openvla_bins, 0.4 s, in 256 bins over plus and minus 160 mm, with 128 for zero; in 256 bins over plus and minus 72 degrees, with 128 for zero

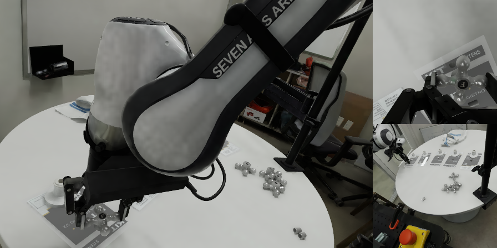R -150 169 450, -27 87 41, -84 0 -54, 66. Camera 403, 25 -88 -41

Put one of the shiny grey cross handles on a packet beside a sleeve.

129 127 128 128 128 128 77
